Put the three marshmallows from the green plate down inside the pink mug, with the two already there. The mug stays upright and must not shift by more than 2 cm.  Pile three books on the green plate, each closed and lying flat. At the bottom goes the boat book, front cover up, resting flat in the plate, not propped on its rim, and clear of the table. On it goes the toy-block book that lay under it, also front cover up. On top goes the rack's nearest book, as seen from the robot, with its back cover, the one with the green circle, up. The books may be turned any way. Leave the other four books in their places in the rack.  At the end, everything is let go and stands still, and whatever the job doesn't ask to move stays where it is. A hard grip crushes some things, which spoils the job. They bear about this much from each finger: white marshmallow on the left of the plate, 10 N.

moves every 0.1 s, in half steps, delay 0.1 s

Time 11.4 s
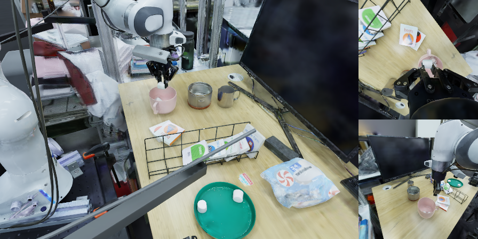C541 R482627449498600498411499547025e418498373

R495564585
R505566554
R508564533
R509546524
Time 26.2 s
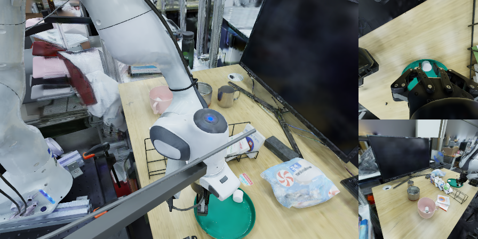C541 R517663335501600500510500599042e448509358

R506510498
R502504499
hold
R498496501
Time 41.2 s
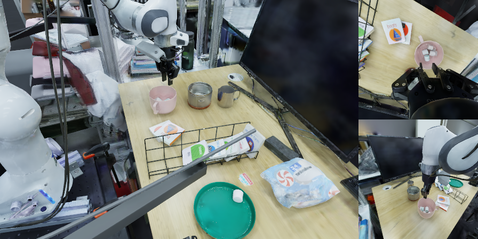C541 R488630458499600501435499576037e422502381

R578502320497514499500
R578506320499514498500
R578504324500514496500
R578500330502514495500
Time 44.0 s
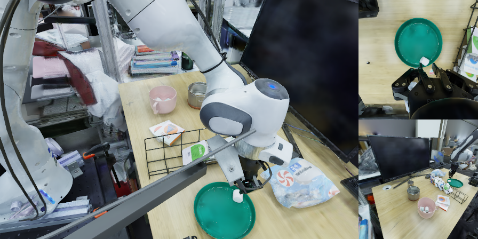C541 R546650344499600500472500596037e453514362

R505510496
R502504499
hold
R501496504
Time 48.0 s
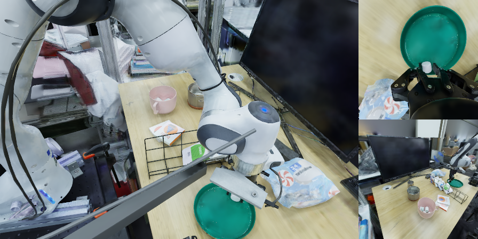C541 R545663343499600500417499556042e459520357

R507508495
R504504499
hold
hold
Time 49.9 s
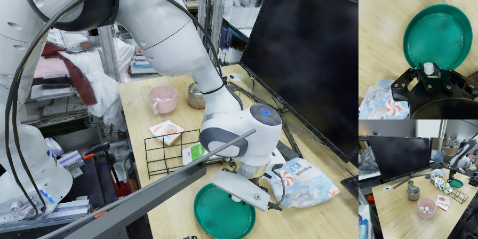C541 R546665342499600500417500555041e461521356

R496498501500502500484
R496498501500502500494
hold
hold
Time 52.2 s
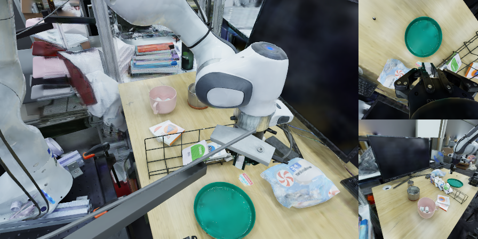C541 R543631353501600501418501557023e441504357

R399490642
R401498648
R407498647
R413494645
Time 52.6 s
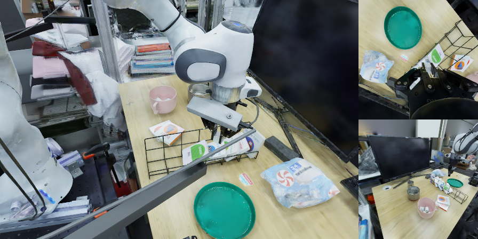C541 R528629376498600501417498556023e431499359

R415494645
R417492644
R419492643
R421494644
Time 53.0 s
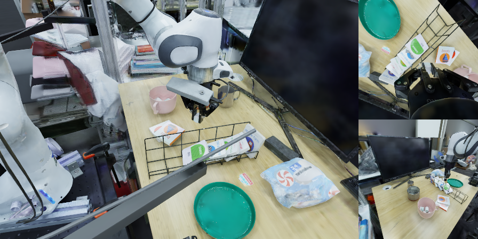C541 R514629400498600500417498556023e425497362

R423494644
R426496645
R426496647
R429496648
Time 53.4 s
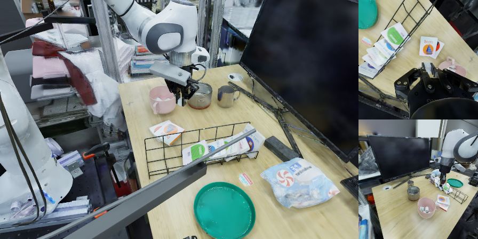C541 R500629423498600500417498556023e421496366

R435496652
R439498657
R452512641
R462528627
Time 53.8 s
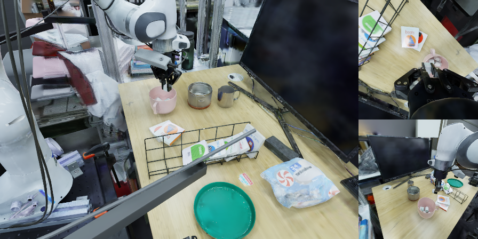C541 R485627445499600502417499556023e418497371

R481546592
R495558568
R512560543
R520558531
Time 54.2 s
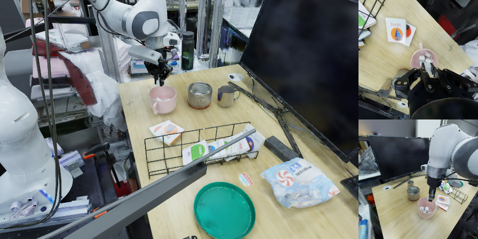C541 R478632457499600501417499556023e420500377

R524542523
R523526521
R520514520
R520508518
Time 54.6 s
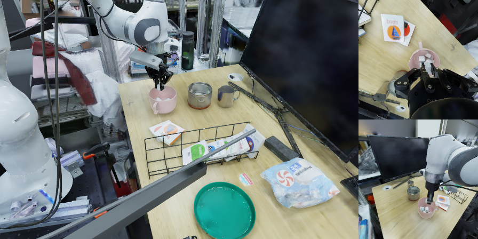C541 R478637458498600500417499556023e422502381

R520506518
R519508516
R516508515
R510510511
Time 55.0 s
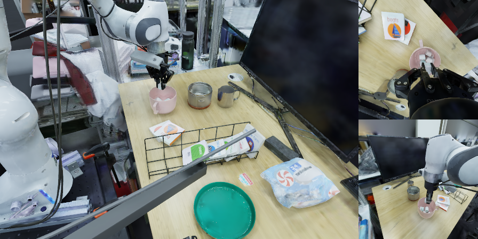C541 R480637459500600500417500556023e423503382

R506506504
hold
hold
R499496496
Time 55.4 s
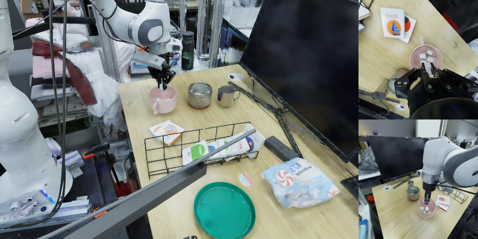C541 R481639461500600500417500556023e424504383

R496496495
R496496495
R496496495
R496496495
R496496495
R496496495
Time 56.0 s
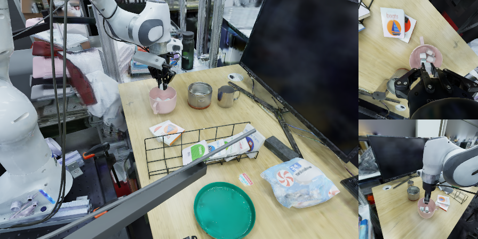C541 R481639461500600500417500556023e424504383

R497496497
R499496496
R499496496
R499496498
R499496498
R499498496
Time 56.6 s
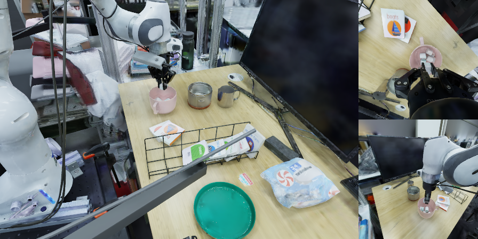C541 R481638461499600500417500556023e424504383

R499500496
hold
R497502497
hold
R502518506
R507536514
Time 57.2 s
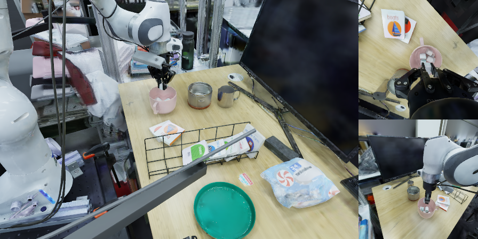C541 R481638460499600499417500556023e424504383

R511560519
R516586526
R517594528
R519596527
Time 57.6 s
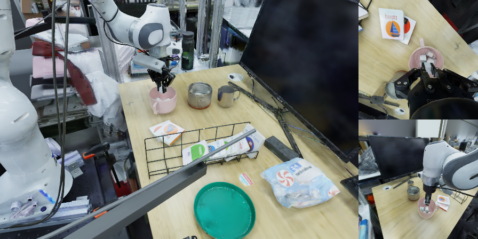C541 R480643460499600499417500556023e426506385

R519580527
R519564527
R519542527
R518528525
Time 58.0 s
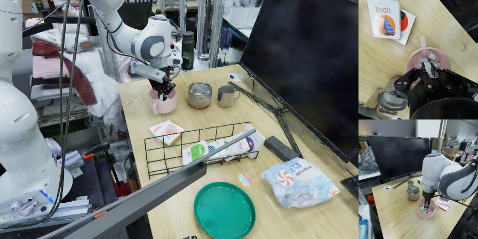C541 R480653460498600498417499556023e429510390

R518518525
R515516524
R515516524
R515516522
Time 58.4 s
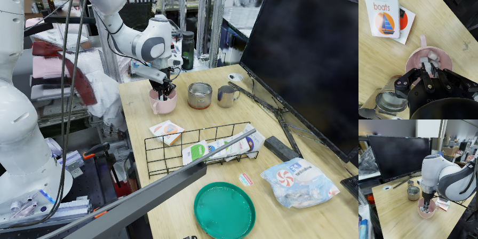C541 R481654461498600498417499556023e430511391

R511516519
R509514514
R505510509
R501504504
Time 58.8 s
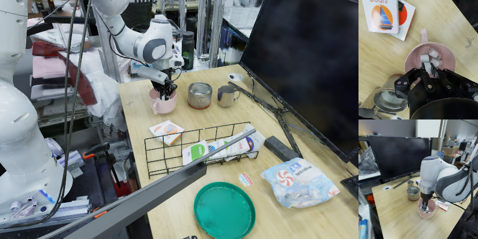C541 R483656463499600500417499556023e431513392

hold
R499494498
R499494496
R500494496
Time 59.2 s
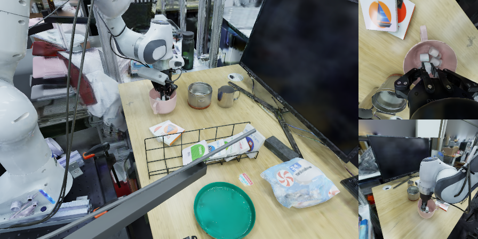C541 R483657464499600500417499556023e432514393

R500496494
R498496494
R498496494
R497496497
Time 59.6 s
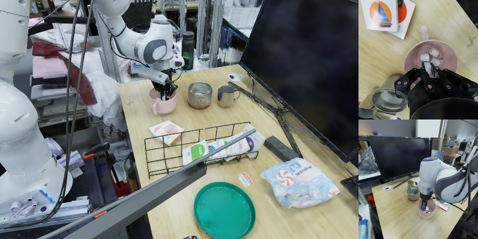C541 R483657464500600500417500556023e431513393

R497496497
R497496497
R497496497
R496496495
R496496495
R496498495
R496498495
R497500497
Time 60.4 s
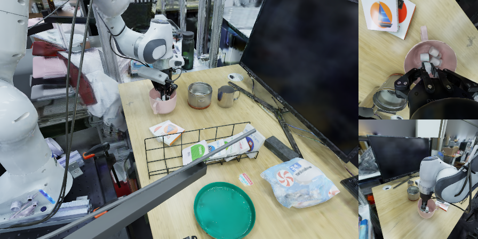C541 R483656463500600500417500556023e431513393

hold
hold
hold
hold
R500500500500500500514
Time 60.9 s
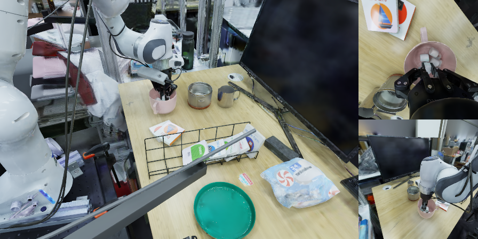C541 R483656463500600500417500556023e431513392

R500500500500500500514
R500500500500500500511
hold
hold
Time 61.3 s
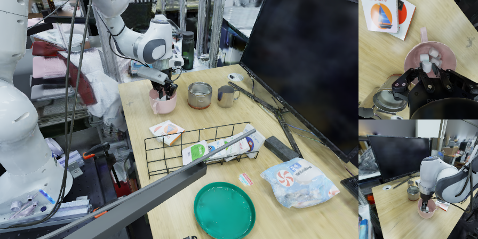C541 R482656463500600500417500556037e431513392

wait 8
R500474500
R500450500
R500400496
R499358492
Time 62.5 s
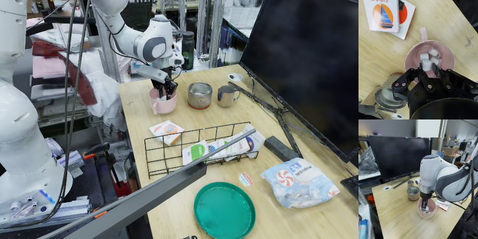C541 R483653464500600500417500556037e430511391

R501352463501502502500
R504362435
R508410384503506508500
R513454344506506511500
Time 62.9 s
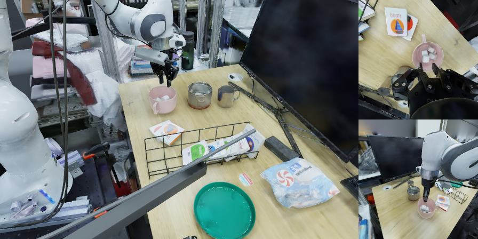C541 R485633460501600500418501558037e423503381

R517486317507506512500
R518498308509506512500
R517510321512506510500
R516516341514506508500
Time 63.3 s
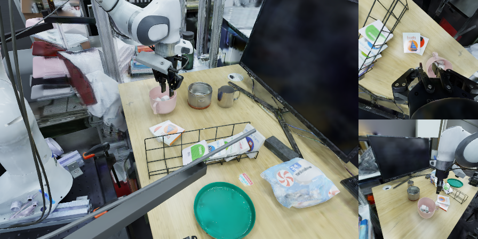C541 R488629433495600500422496562037e419496368

R512546383513504506500
R509572420511502502500
R508592463509498501500
R507604491506496500500
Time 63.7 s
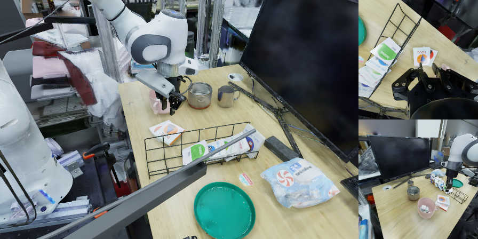C541 R489635413491600504425491565037e418495362

R513596506506496498500
R519584512
R520558514
R520534514
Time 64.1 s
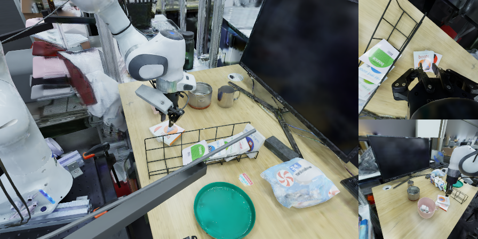C541 R488647411491600505425490565037e423497367

R522516513
R523508515
R523506515
R523506515
